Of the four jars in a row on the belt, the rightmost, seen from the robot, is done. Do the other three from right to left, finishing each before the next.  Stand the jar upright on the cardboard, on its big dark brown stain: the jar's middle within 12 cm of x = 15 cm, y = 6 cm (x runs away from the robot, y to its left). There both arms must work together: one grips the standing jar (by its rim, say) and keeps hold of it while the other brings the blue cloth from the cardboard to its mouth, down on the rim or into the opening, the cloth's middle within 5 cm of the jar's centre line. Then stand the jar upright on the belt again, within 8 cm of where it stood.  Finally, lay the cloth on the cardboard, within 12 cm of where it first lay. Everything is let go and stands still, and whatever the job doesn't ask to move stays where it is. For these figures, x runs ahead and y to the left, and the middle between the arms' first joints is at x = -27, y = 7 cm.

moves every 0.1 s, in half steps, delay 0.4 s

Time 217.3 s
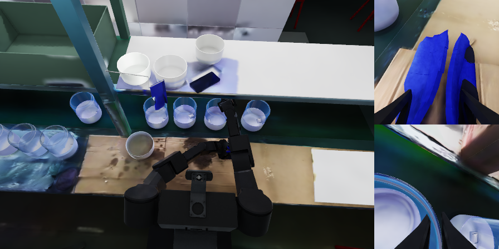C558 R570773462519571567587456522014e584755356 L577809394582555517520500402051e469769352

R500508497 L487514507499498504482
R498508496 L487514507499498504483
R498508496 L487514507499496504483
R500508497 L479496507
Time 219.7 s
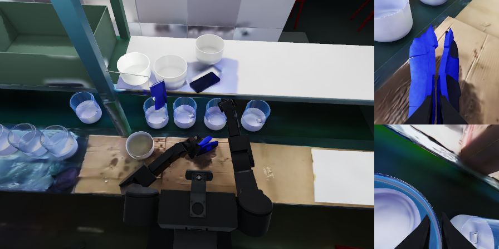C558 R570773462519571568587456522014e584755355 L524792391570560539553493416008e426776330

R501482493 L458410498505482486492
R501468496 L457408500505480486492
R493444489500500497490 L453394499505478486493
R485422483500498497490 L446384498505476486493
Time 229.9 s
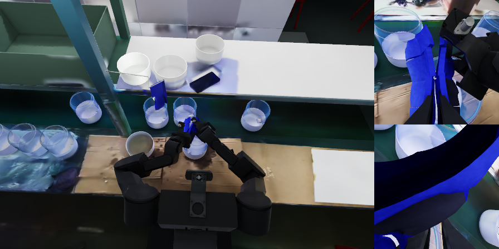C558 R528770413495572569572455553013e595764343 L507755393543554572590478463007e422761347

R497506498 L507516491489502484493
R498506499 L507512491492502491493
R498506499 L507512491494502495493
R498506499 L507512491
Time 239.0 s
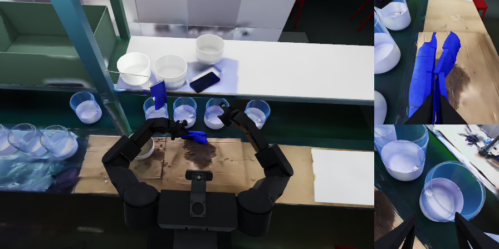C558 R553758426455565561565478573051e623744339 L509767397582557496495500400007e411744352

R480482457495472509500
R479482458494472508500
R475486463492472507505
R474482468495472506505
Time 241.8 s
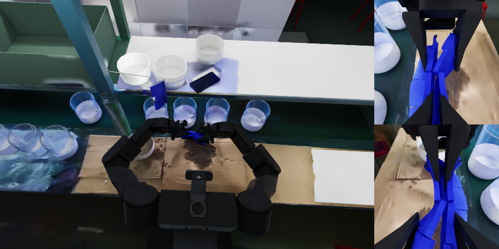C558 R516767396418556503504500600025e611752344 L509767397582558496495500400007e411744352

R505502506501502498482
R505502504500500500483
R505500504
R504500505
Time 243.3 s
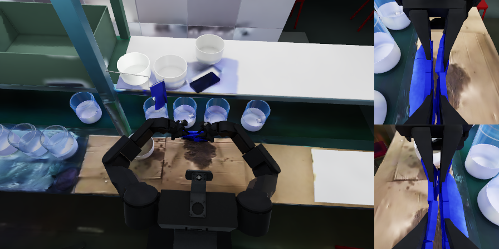C558 R516767397418557504504499600017e610752344 L509767397582557496495500400008e412744352

R496494495 L499504502
R496494495
R498496496
L483482502
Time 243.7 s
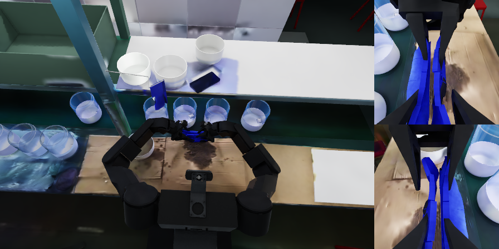C558 R517768397418557504505500600016e610752344 L509767397582557496495500400042e412744352

L469464504
L455448519506492502500
L451440528509486505500
L464446517508490503500
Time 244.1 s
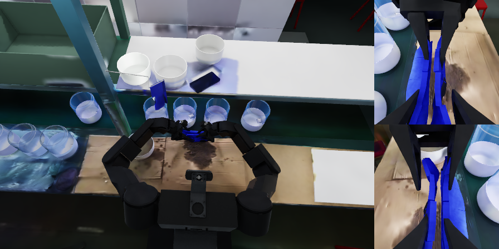C558 R517768397418557504505500600016e610752344 L509766396582557495494498400042e410743352

R508494496500508500490 L476458524512480504500
R518488496497516500490 L484472533514470505500
R533482487496524502490 L489482527515470507500
R540474491496532505490 L493494525514470508500
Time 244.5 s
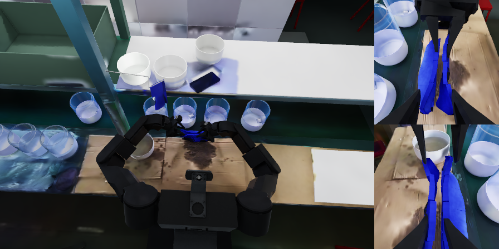C558 R517768397418557504505500600015e611752343 L500758401580559502502500400042e406739351

R542466482497532508490 L497500523511470509500
R539466482497532508490 L496498528511468509500
R537466481499532507490 L502494534514470508500
R538466484498534506490 L510496536514472505500
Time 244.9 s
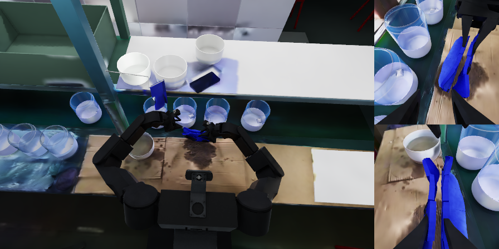C558 R524765398421557520528505596015e617754336 L496755412571563530530511405042e403738349

R539468485499534504490 L514496544512472504500
R538466487500534503490 L509500550511470506500
R537470485499532504490 L509500560511470506500e549524525
R534470486501528506490 L510502566508472506500e552520530
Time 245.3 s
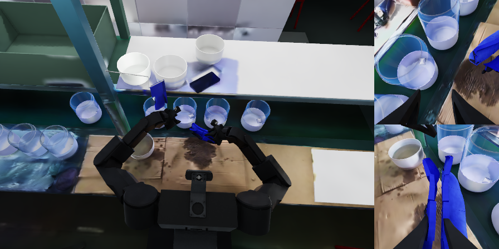C558 R532761396425556536549510587015e623756328 L493755421557564551550521416042e406740349

R525478491502520501490 L507502553504480501500
R523480493502520501490e496516482 L499502557505480504500
R528478494499526504490e493518482 L494494574509474507500
R523478490499522504490 L503496571508476506500
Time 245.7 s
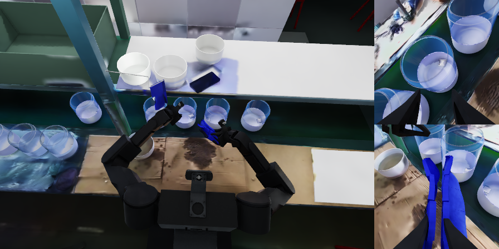C558 R540756394434555552568514572015e625758321 L494755432541562567566531431042e413743354

R517476491500520503490 L511504564506480505500
R522476497499522504490 L502504562505480506500
R518480493501518506490 L498502559505480506500
R511484496502514504490 L501498544504486505500
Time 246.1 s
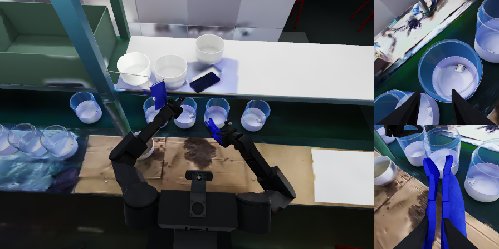C558 R546753393444556561579515559015e626760317 L493755444528559576575536445042e421744359

R511484493500514503490 L504502534502488504500
R514482495499518504490 L501500531505488504500
R511480496501516506490 L505498526503492502500
R507482498502512504490 L504498521502494504500
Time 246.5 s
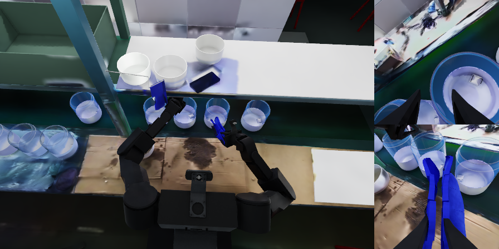C558 R552750392453557568587517545015e626761316 L493755456515557581581540457042e430743364

R506484499502508504490 L501494518505494504500
R506486499502508504490e504490508 L503494512
R508484499500510503490e507486511 L505496504
R508484499501508498490 L506494502
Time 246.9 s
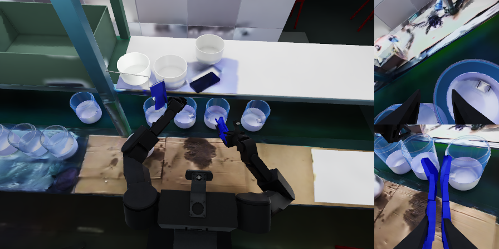C558 R555748392460558571591519536015e626761316 L493756460509557582582542462042e433742366

R510484500503508500490 L506494502
R503492500 L506492502
R500494500e505492504 L506492502
R500496503e505492504 L504494501
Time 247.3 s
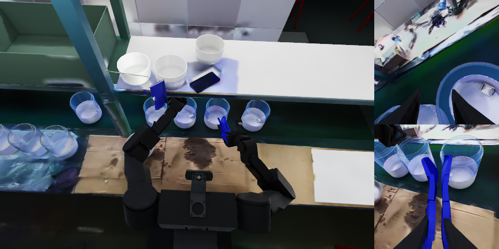C558 R557746391464557574593521530015e626760317 L493756461508556583583543463042e435741367

R500494503 L502496501
R499494502
R499496502
hold
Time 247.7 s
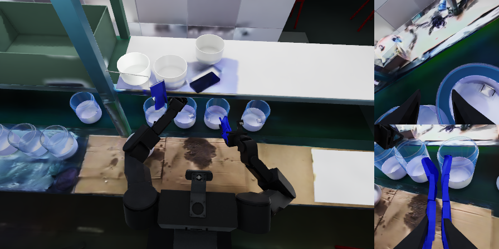C558 R558746391465557574594521528015e626759318 L493755461508555583582543463042e435741367

hold
L496512505493498502500
L494524508489496504500
L488542516482490507500
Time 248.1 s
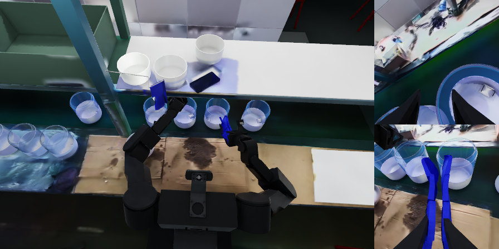C558 R558745391465557574594521528015e627759318 L493755461508555583582543463042e435741367

L484558518475488509500
L483560519475488509500
L481554518478488508500
L482546514485492506500
L487538510492494501500
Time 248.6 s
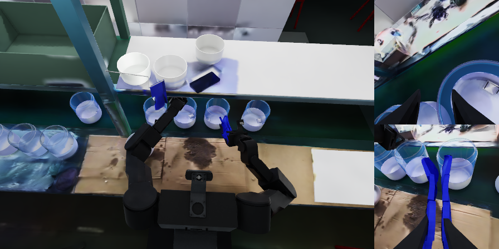C558 R558745391465557574594521528015e627759318 L492762463500564577582544463042e439739369

L489534507496498499500
L492534507
L494526501
L498518496
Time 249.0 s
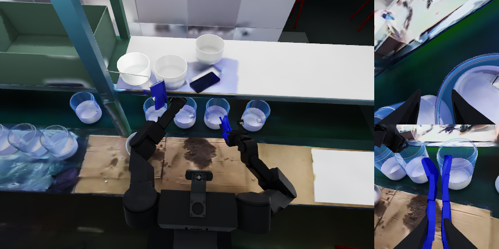C558 R558745391465557574594521528015e627759318 L489770467493571570582545464042e444737371

L499516494496498499460
L498514496496498499460
L499514494496500499473
L497510498498500499487
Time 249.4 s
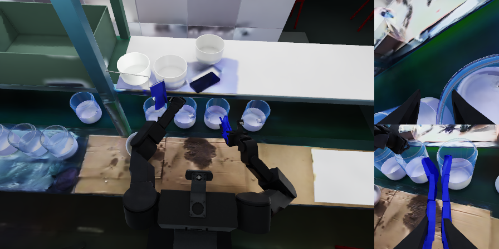C558 R558745391465557574594521528015e627759318 L488772468493570571582545464042e445737371

L496506499498500499487
L498506499498500499487
L498506499
L496506499
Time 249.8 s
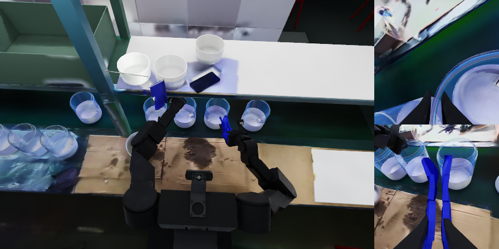C558 R558745391465557574594521528015e627759318 L488773468493571570582544464013e445737372

L497484498497498500490
L498462493496498502490
L507442478496502502490
L520426465
L537432453508512499490
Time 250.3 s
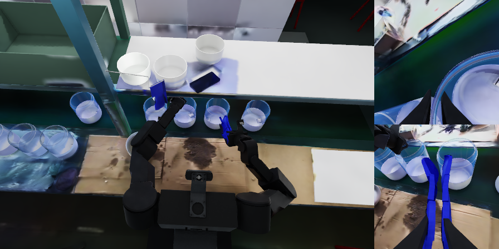C558 R558745391465557574594521528015e627759318 L488773467492573568582543463013e444737371

L552454442510518497490
L553476432507518498490
L535492448503514500490
L531484450506514499490
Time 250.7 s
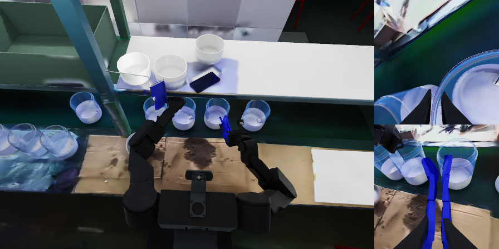C558 R558745391465557574594521528015e627759318 L488766461490575565581544462013e441737371

L531476443506512499490
L543474432507514498490
L538478448507512498490
L536482447506514499490
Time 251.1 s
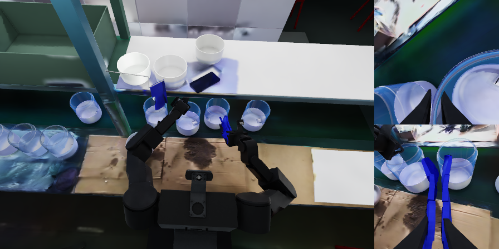C558 R558745391465557574594521528015e627759318 L495767450496576565578543454013e438741368

L531482440506512499490
L538480431507514498490
L533484447506512499490
L533484447506512499490
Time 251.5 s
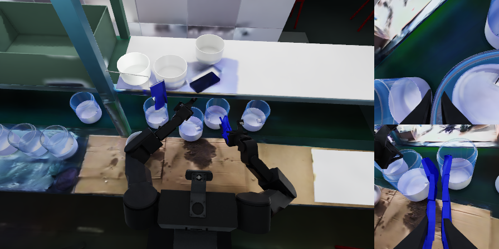C558 R558745391465557574594521528015e627759318 L501766439501576565575542450013e436745365

L534482440506512499490e493496499
L540478432507516498490e492492501
L528484451506514499490
L523478464505508496490
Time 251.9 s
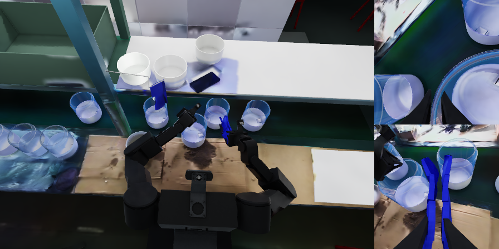C558 R558745391465557574594521528015e627759318 L506766429504576565572543446013e435747364

L518484463502506497490
L522484462504510498490e495486506
L520488467504508498490e494482508
L514486475504508501490
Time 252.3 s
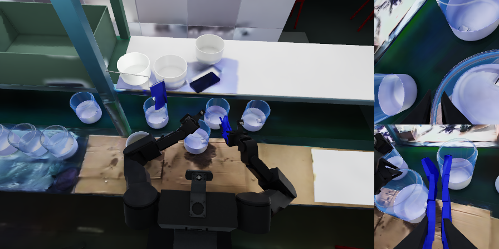C558 R558745391465557574594521528015e627759318 L511765420508575566569543442013e435747363

L507476491507504498490
L505482494507504498490
L502490497507504498490e490476510
L502496494e491474511
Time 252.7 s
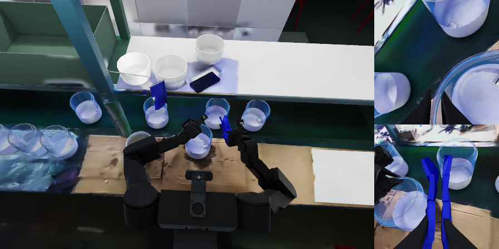C558 R558745391465557574594521528015e627759318 L514768414510576564566543439013e435747364

L501492496
L504488498
L504486498
L502486497e497486508
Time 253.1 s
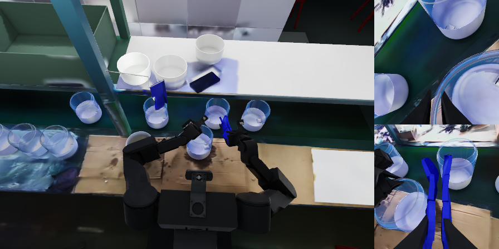C558 R558745391465557574594521528015e627759318 L514769413512575565566543438013e434746364

L502486497e497486508
L503486500
L501486498
L501488498
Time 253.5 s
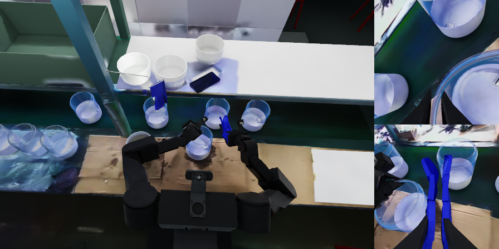C558 R558745391465557574594521528015e627759318 L514770413512575565567543439013e434745365

L502488501
L500492503
hold
hold
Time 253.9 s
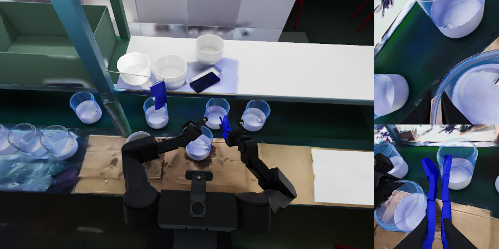C558 R558745391465557574594521528015e627759318 L515769412512574566566544438013e434744365

hold
R476502504 L498508499
R455506509 L498516499
R429508511 L496522495501500498490
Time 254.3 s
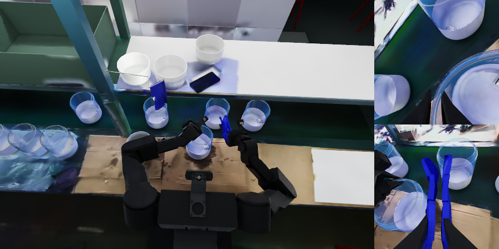C558 R558745391465557574594521528015e625759319 L515768413513574567566544439013e433743365

R421514510 L496524495
R421516514e450502562 L495528494e493494499
R450512512e474490543 L498522493e494486505
R456514511 L496514495
R452520513 L495514496
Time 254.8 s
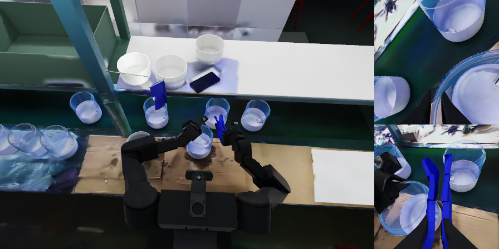C558 R545746393464556575593522528015e619760327 L515769413514572568567544440013e433743365

R443520509 L495514496
R459524504499498502490 L495514496
R480530503499502502490e492506501 L495514496e497482508
R486540499496502502490e496508495 L495514496e495478509
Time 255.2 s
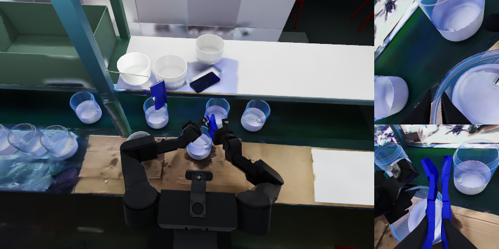C558 R537748395465556575594521528015e613761334 L515769413515571568567544440013e432741366

R483536489494498501490 L498512496
R490530487495500504490 L498510499
R488524486 L498510499
R488518486 L500508497
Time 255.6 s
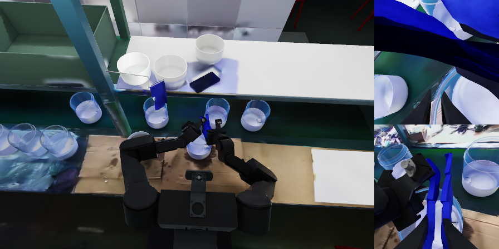C558 R531751395463554575593523529015e608763336 L515769413514572568566544440013e432740367

R488514486496500502490 L500508497e498480509
R488516483496500505490 L500508497e500476510
R485518481495498504490 L500508497
R487520480495498504490e496508495 L500508497
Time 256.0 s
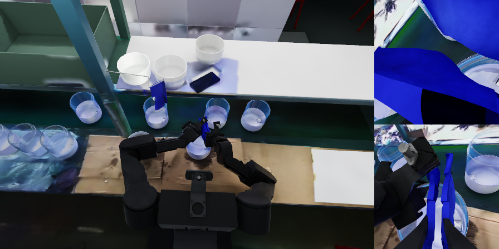C558 R530754394462555575593525529015e607765335 L515769413514572568566544440013e432738367

R489516484 L498508499
R492514484 L498508499
R493514487 L498508499
R493514487 L498508499
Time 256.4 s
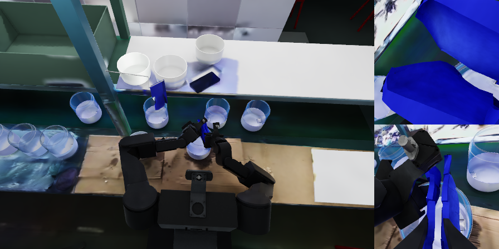C558 R529755394462554575592527527015e606766334 L515769413515571569567544440013e432736368

R494514488 L498508499
R494514488 L498508499
R494514488 L498508499
R496514489 L498508499
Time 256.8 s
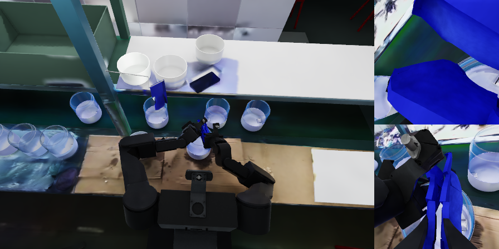C558 R529755393462553575592528527015e606766334 L515769413515571569566544440013e432736368

R496512492 L498508499
R496512492 L498508499
R498512493 L497508500
R498510493 L497508500
R498512493 L497508500
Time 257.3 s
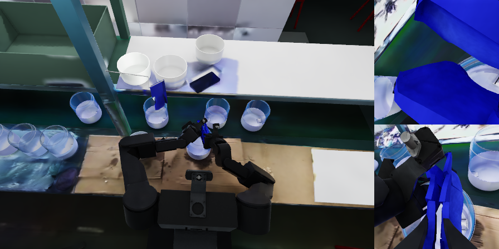C558 R528755393461554575592528527015e606766334 L515769412515571569566544440013e432736368

R496510495 L497508500
R496512495 L497508500
R496510495 L497508500
R496510495 L497508500
R498510496 L497508500
R496510495 L497508500
R498510496 L497508500
R510500497 L497508500
R522488502 L497508500
R543468510 L496508502
R563442526506506499490 L494508508
R560442531508508499490 L494508508e501478508
R560440524513506500490 L495490509e500466513
R569446513511504499490 L498472506
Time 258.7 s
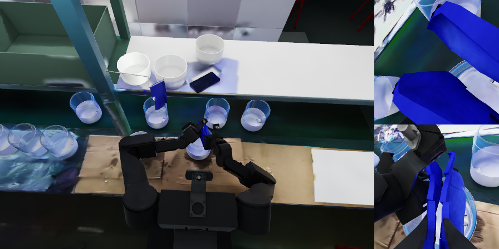C558 R529756390459558570591529530015e609764334 L515769411516572568566544439013e432735368

R573452513510508497490 L499464507
R574464506511508496490 L493458532504498498490
R572472495511504496490e561468451 L482448559507494498490
R570478494509506495490e556472450 L476444567508490496490e493446512
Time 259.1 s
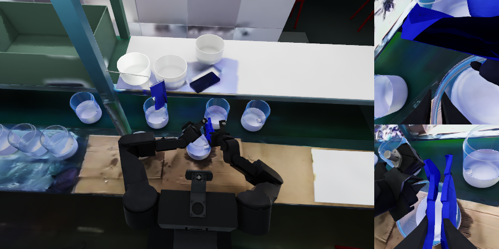C558 R540750392460559570592528529015e617759331 L514769411514574566566543439012e432733369

R558478500509506495490 L472448582509486495490e493448512
R532476502510502500490 L471456586511486499490
R533480500508504499490 L470470588507486498490
R532480504507506498490 L479468570508490496490
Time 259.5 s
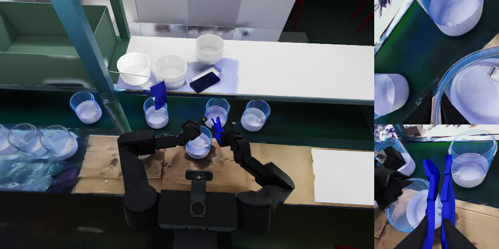C558 R553748391464560572593522528015e626755324 L512768415512576564566542438010e432729370

R521476509507504501490 L480456575511488496490
R511478509509504502490 L478456584511488496490
R513478510509504502490 L471456596509484495490
R511480509507504501490 L480456575509486495490
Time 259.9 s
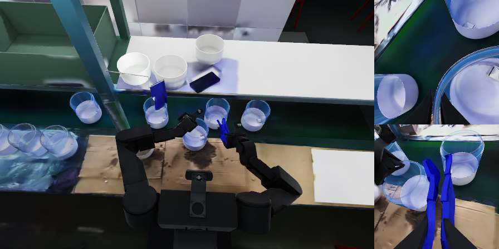C558 R557748389465560572593521528015e631753319 L506768427507576565570543442010e431725371

R513478510508506499490 L484456573508488496490
R508482509507504501490 L486458577508490496490
R505486506 L477456591511486496490
R505490504 L469458592509484495490
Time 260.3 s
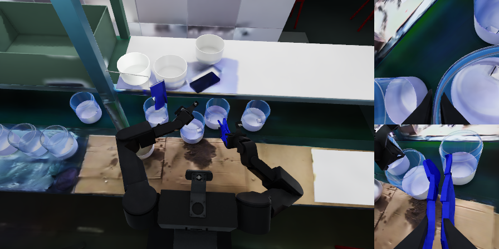C558 R557747389464559572593522529015e631752318 L500768439502575566573544448010e432723372

R502496501 L472456592506484495490
L486452570509488495490
L490448565509490495490
L490452565509492495490
